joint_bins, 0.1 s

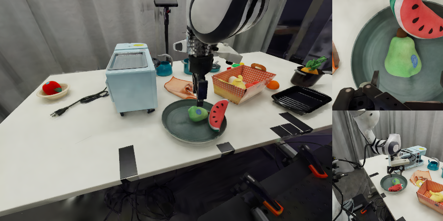R joints 1 7 13 -136 -6 141 -46, 477 119 104, -3 -4 -100, -90 43 1, 88. Camera 133 389 387, 73 -30 -62, -40 -92 -3

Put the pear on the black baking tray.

129 134 127 128 125 134 130 251
